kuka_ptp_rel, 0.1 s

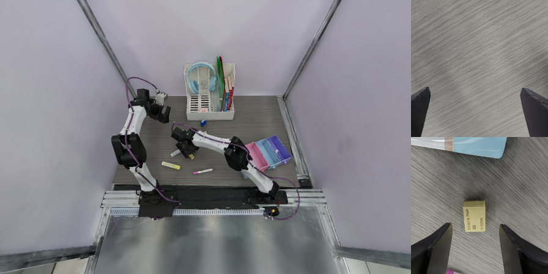R joints 60 139 121 -56 6 18, 258 130 39, 22 19 -96, 65 -76 0, 47. L joints 5 106 94 -46 20 29, 448 300 164, 51 -31 -80, -50 -87 2, 88. Camera -167 10 966, 50 2 -86, 0 -100 -3

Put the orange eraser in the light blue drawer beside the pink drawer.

R: PTP_REL {A1 0.02, A2 0.07, A3 -0.54, A4 0.71, A5 0.07, A6 -0.03}
R: GRIP(47.1)
